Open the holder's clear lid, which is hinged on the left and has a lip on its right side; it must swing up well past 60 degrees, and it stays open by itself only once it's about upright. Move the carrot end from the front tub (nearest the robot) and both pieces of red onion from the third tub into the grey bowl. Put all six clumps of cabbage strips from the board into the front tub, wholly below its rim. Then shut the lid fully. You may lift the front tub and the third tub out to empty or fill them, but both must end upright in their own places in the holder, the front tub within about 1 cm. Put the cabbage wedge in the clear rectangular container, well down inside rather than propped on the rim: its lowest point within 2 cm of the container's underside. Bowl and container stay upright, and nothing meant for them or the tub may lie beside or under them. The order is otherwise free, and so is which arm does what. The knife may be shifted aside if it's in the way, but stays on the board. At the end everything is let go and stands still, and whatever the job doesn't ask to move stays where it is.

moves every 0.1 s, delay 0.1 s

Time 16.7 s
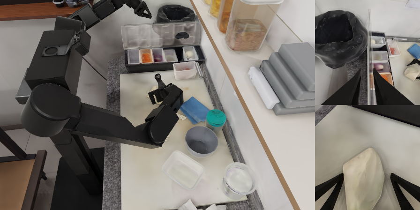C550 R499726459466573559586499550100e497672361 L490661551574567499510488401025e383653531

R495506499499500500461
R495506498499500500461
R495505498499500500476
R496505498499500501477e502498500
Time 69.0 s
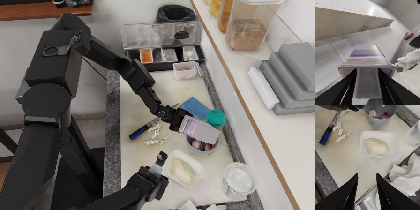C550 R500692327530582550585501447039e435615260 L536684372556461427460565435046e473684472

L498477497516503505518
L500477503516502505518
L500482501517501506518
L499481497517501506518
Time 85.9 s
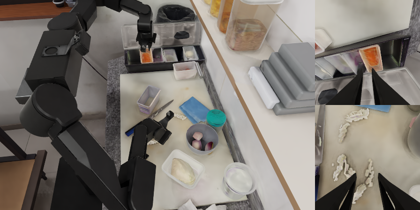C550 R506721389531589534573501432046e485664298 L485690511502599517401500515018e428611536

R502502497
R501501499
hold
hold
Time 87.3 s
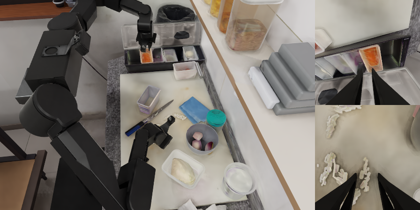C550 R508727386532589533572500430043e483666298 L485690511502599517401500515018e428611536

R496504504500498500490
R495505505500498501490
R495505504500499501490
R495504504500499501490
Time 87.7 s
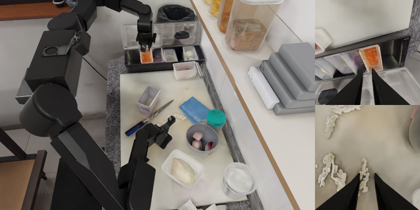C550 R508727386532589533572500430028e483666298 L485690511502599517401500515018e428611536

R495504504499499501490
R495502504500498501490
R495499505500498501491
R496485504500499501491
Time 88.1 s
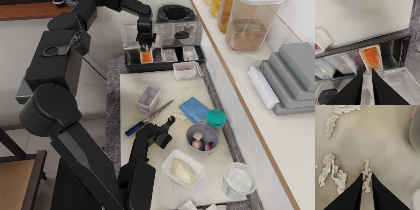C550 R508727386532589533572500430018e483665298 L485690511502599517401500515018e428611536

R496471504500499500492
R499453505501498499492
R502439507502498498495
R505456505503499497505e503488495
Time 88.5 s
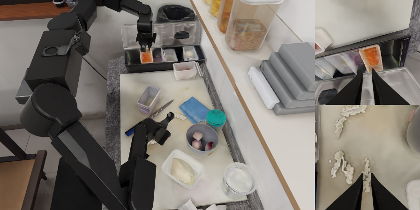C550 R506718387529591530572500431016e485663298 L485690511502599517401500515018e428611536

R503479503503499497500e498498496
R499497499
R499498498
R501497498
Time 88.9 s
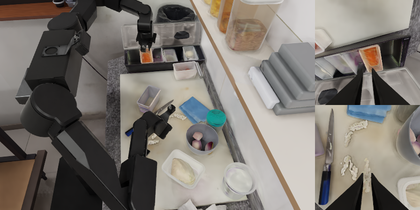C550 R507710388530589533573501431016e486660297 L485690511502599517401500515018e428611536

R501497498
R502498499
R500498500
hold
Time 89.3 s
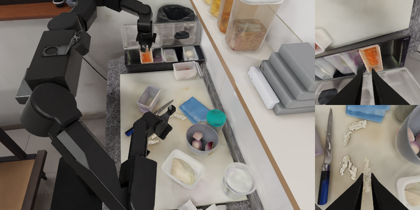C550 R507710387531589533572501431016e486660297 L485690511502599517401500515018e428611536

hold
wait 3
R495497514499498501500
R489496527497495502500
R485493541499492501500
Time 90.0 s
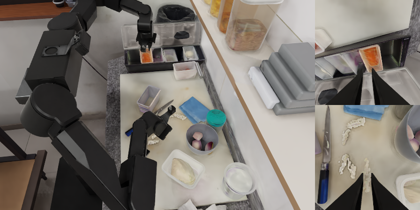C550 R506710388529591530572500431016e487660299 L485690511502599517401500515018e428611536

R486491544499492501500
R486494538497493502500
R488493538498493501500
R488494538498494501500
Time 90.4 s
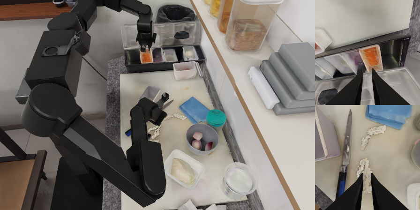C550 R499707403523592530579500439016e495662314 L485690511502599517401500515018e428611536

R489495537497494501500
R489495538497493501500e521484547
R489494538497494502500e520479548
R490493537496494501500
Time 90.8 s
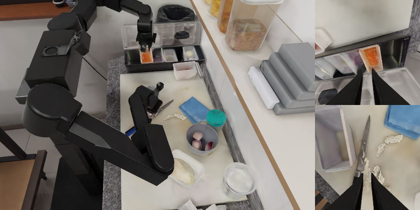C550 R494705416518594528583500445016e502660330 L485690511502599517401500515018e428611536

R488495536497494502500
R486497536497494502500
R488496536496495502500e509476547
R487495536496494502500e508471548
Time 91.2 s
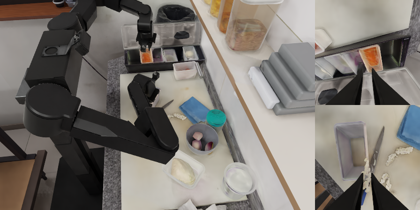C550 R488703429512596525587502451016e505656346 L485690511502599517401500515018e428611536

R495506530497494498500
R495526522498497501500
R494531512497499502500
R495534505498500502500e495511511
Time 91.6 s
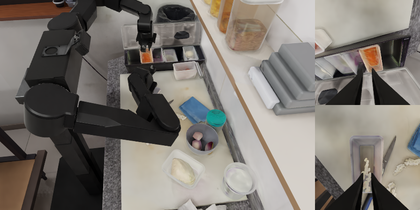C550 R486707439511597523590500457016e507652358 L485690511502599517401500515018e428611536

R496534505e495512508
R498531500
R497523502
R499517503
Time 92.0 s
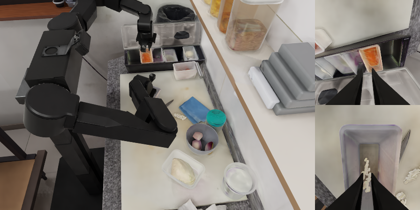C550 R485718439510597522590501457016e505657360 L485690511502599517401500515018e428611536

R500510503
R497507502
R498503503500500500514
R498503503500500500510
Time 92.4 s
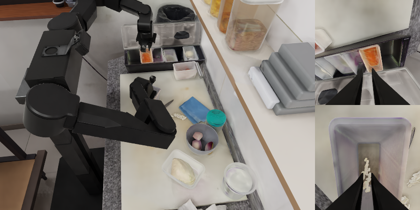C550 R486721439510597522590500457018e504658360 L485690511502599517401500515018e428611536

R497499503500500500505
R497495503
R497477503
R498459504
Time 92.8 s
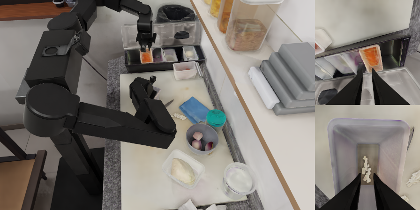C550 R486721439510597521590500456026e504657360 L485690511502599517401500515018e428611536

R499448508502498499500
R497449508502497500500
R494471506502497501500
R496488505
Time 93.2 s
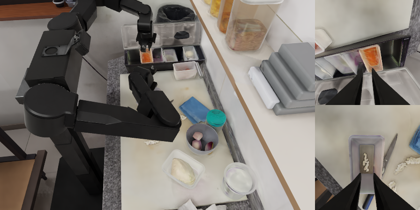C550 R487705439511597521590499456026e507649361 L485690511502599517401500515018e428611536

R496498502
R496499501
R496499501
R497499502e501495504
R498499502e501495504
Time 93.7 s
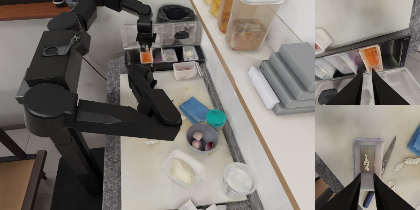C550 R486703440510597522590501457026e508647361 L485690511502599517401500515018e428611536

R500497502
hold
hold
hold
hold
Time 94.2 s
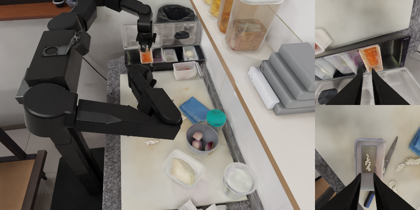C550 R485703440510597522590501457026e508646361 L485690511502599517401500515018e428611536

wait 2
R512503493501508501500
R525505487501516502500
R530509481501519503507
R531512478502521504507
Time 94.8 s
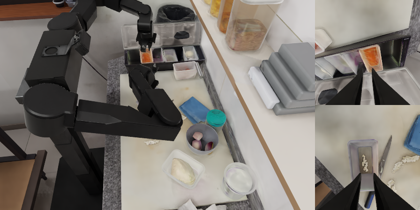C550 R490702438512597523585501447027e508647359 L485690511502599517401500515018e428611536

R531515477501521503509
R532515476500520501505e499507480
R521510483499513501500e500501488
R521510481498513500505
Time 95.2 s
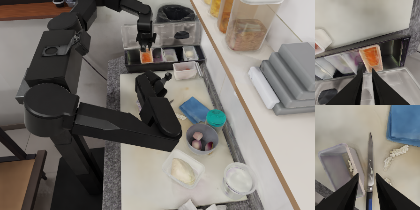C550 R500706431516596521569504428036e507650352 L485690511502599517401500515018e428611536

R526512478498517499505
R521512481498513499500
R520515480499514499505
R519515481499516499500
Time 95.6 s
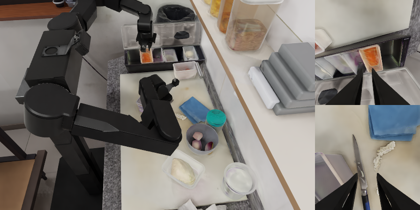C550 R508709426522596516556501417041e507651349 L485690511502599517401500515018e428611536

R516515482499513500500
R512517487499507500500
R508519491499504501500
R506521491499504501500
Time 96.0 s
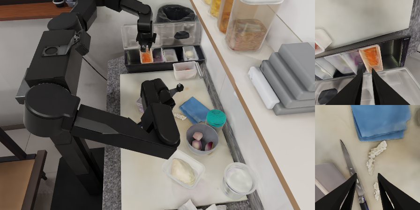C550 R512713422525596513546500411044e506655347 L485690511502599517401500515018e428611536

R506518491499504500500
R505515491499503501500
R505513492e494514492
R506513491500503500500e493515492
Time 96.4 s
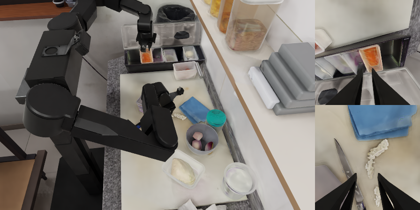C550 R513717422525596513545500411044e505659347 L485690511502599517401500515018e428611536

R503515491500504502500
R504514490499504502500
R504511492499503501500
R503509492499503501500
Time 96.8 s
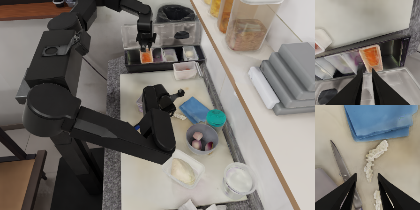C550 R514720421526596513544500410044e503662346 L485690511502599517401500515018e428611536

R502507493
R502506493
R502506493
R501506493
R502505494
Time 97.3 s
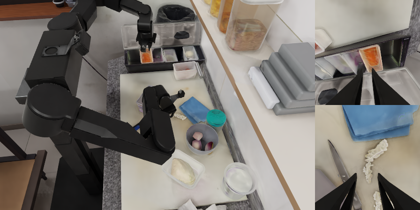C550 R514721421526596512543500410044e503662346 L485690511502599517401500515018e428611536

R502502497
hold
hold
hold
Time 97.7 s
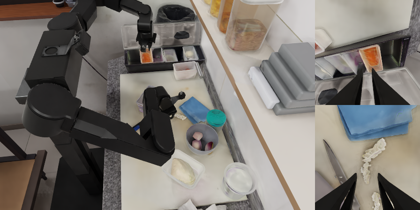C550 R514722420525596512542500409044e502663345 L485690511502599517401500515018e428611536

R499508502
R499516503
R497518503
R498513503
R500506504
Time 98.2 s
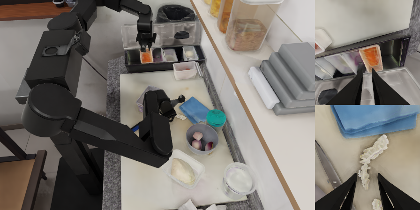C550 R514727419525596511541500409044e501666345 L485690511502599517401500515018e428611536

R499506503
R499506503500499500495
R499506502499499500495
R498505502499500500490
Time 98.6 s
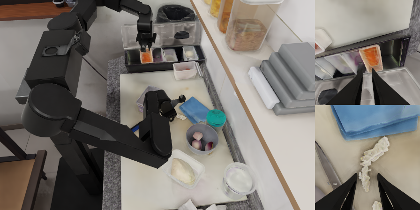C550 R515727420525596512541501409042e501667345 L485690511502599517401500515018e428611536

R496503502499499500490
R496503502499498501490
R495503504500498501490
R495503505500498500490
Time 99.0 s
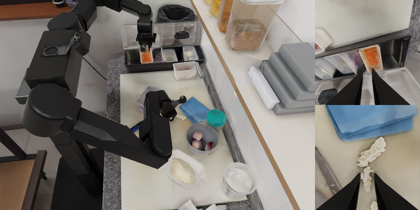C550 R516727418526596511539500408027e501667344 L485690511502599517401500515018e428611536

R494503506500498500490
R493499505500497500490e499503503
R493497505500498501495
R494483505500498501491
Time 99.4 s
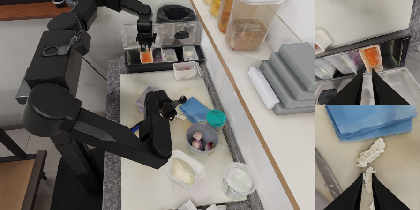C550 R516727418526596511540499408019e501666344 L485690511502599517401500515018e428611536

R495471504500498501495
R499451508502497498492
R500442507502498498495
R498462507501497498495
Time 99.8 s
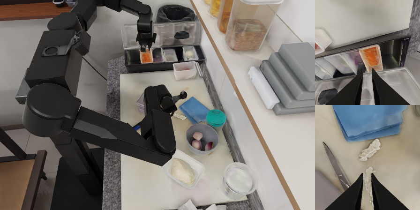C550 R515716418524597510539500408017e504660344 L485690511502599517401500515018e428611536

R497484506501496498505
R493500503
R494501503
R494501503
R494501503
R495501502
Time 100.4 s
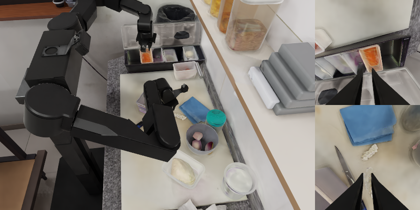C550 R516709419527596511540499408016e506654345 L485690511502599517401500515018e428611536

R496500502
R497500502
R498500502
R499500502
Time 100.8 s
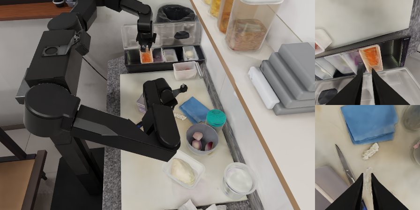C550 R515709419526596511541500409016e506654345 L485690511502599517401500515018e428611536

hold
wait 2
R490497509500493501500
R480494518499486501500
R476490524500483500500
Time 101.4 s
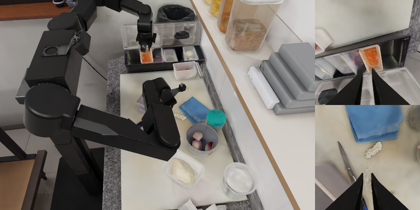C550 R512710421523596512547500412016e506654346 L485690511502599517401500515018e428611536

R479486525500482499500
R481486522500483499500
R482487522500483499500
R480488522500483499500e504479520
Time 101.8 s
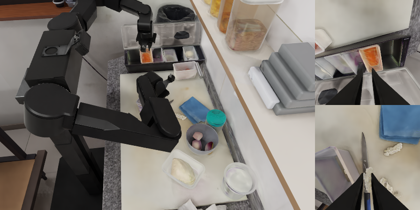C550 R502707431518597517568501427016e507651353 L485690511502599517401500515018e428611536

R481487522500483499500e504477521
R483485523500482497500
R482489522500484499500
R487508515500489499500
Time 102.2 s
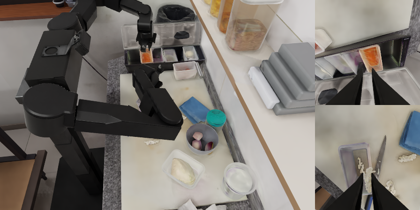C550 R491703440512597521585501447016e508646361 L485690511502599517401500515018e428611536

R496524510500494498500
R502524502
R505527500
R507529502
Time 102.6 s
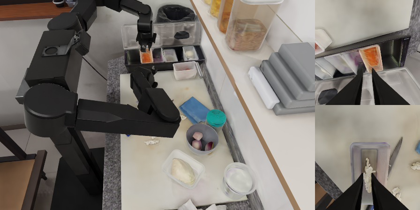C550 R487710443509597521590502456016e507649364 L485690511502599517401500515018e428611536

R506525499
R505518498
R508511501
R508507500
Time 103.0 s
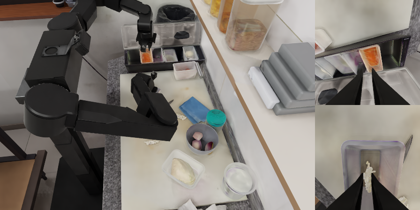C550 R487719444509597522590502456016e505654365 L485690511502599517401500515018e428611536

R505505499
R506501500500501498514
R507500500500501498510
R506496501501501498505
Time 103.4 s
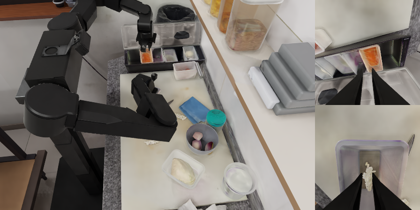C550 R487720443509597521589501455024e505655365 L485690511502599517401500515018e428611536

R506492501
R505474501
R505458501
R506448504502499498500e509472498
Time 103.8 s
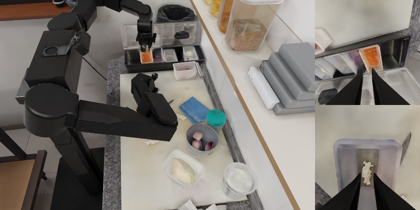C550 R488717442510598519589500454026e505653365 L485690511502599517401500515018e428611536

R502453504e507473499
R501473504
R501487503
R501496501
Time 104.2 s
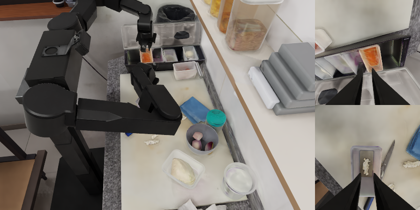C550 R489703443511597521589500454026e508645364 L485690511502599517401500515018e428611536

R501497500
R501497500
R501497500
R501497500
R501497500
R502497500
R501498500
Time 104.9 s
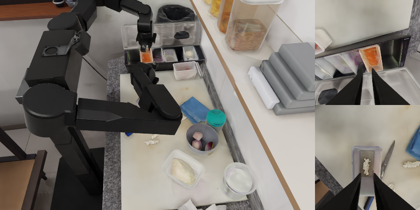C550 R489703444511597521589500455026e508644364 L485690511502599517401500515018e428611536

hold
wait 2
R502503485
R504505470501501500500
R506507463502501500500
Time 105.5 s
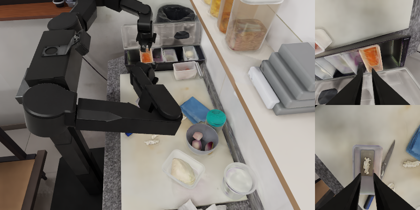C550 R488702441511597522589500455026e508644362 L485690511502599517401500515018e428611536

R506508462502501499505
R500509464501500499505e500504463
R497510465501500501500
R500510464
